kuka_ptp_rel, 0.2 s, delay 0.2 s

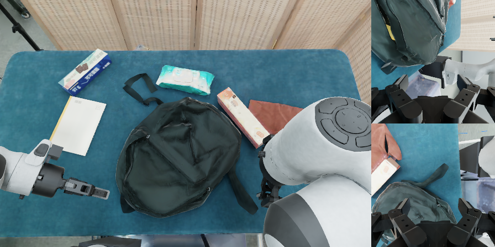R joints 41 -52 -25 -164 -21 112 82, 277 -175 270, 0 0 -100, -100 6 0, 85. L joints 2 -23 37 -169 -29 105 14, 209 218 182, -12 -84 -53, -7 -52 85, 85. Camera 165 -9 841, 37 4 -93, 9 -100 0

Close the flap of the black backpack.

R: PTP_REL {A1 0.15, A2 0.03, A3 -0.06, A4 0.30, A5 0.03, A6 -0.24, A7 0.05}
R: GRIP(84.9)
L: PTP_REL {A1 1.01, A2 -1.20, A3 -0.96, A4 0.25, A5 0.47, A6 -0.64, A7 -0.95}
